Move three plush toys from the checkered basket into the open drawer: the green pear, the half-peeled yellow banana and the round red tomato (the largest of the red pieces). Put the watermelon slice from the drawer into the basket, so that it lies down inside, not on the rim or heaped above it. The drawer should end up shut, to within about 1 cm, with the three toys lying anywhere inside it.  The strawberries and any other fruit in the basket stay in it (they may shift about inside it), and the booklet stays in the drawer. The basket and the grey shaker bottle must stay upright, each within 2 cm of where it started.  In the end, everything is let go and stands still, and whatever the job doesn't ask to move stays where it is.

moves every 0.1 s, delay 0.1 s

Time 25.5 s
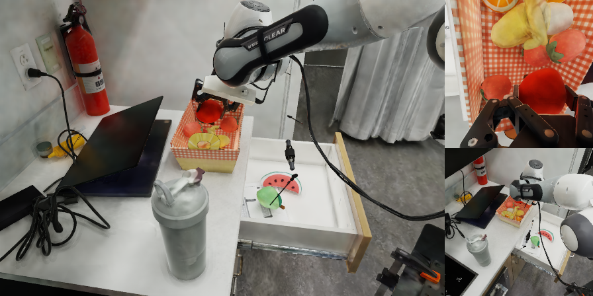C536 R494612450469592522405468498070e590519351

R584449440494502495490
R591471443495502495490
R594487445495501496490
R594504449495501496490
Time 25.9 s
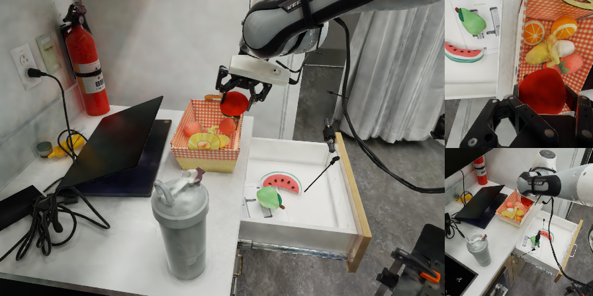C536 R513600435475596515403474501070e604503339

R593514451495501496490
R589528453495500496490
R583537456495500497490
R573545462496500497490
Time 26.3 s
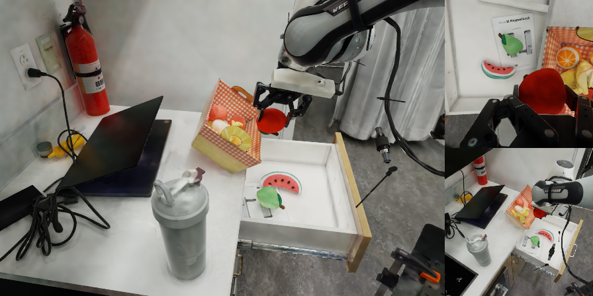C536 R538608422481598506402481503070e614496330

R563550470497501498490
R550557479498501498490
R540562485499501499490
R528570494499501498490
